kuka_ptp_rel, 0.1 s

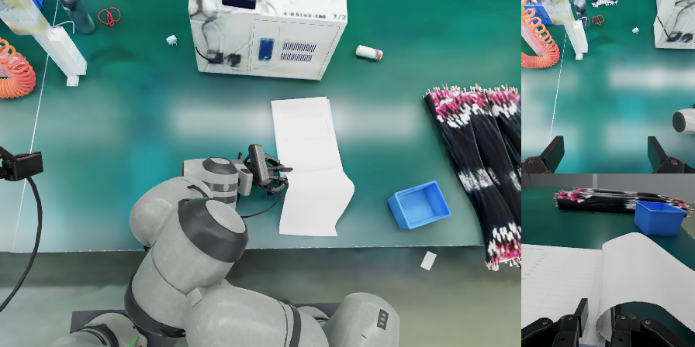R joints 65 63 -34 -116 -32 128 144, 460 -239 31, 10 -92 -37, -99 -13 8, 31. L joints 5 -64 6 -160 2 126 7, 352 307 501, 50 0 -86, 0 -100 0, 88. Camera 163 -54 1047, 28 -9 -96, -2 -100 8

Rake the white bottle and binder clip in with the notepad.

R: PTP_REL {A1 -0.01, A2 0.17, A3 -0.01, A4 0.05, A5 0.04, A6 0.03, A7 0.05}
R: GRIP(0.0)
